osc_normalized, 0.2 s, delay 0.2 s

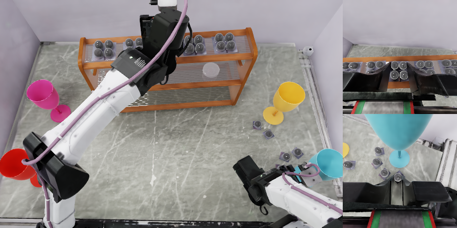R 166 -370 30, 35 -81 -46, -92 -40 1, 23. L 493 30 328, 94 6 -33, 6 -100 0, 50. Camera -4 -7 852, 44 1 -90, 2 -100 -1

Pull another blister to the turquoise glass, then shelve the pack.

[0.000, 0.000, 0.000, 0.000, 0.000, 0.000, 0.61, -0.002, 0.002, 0.002, 0.000, 0.000, 0.000, 0.00]
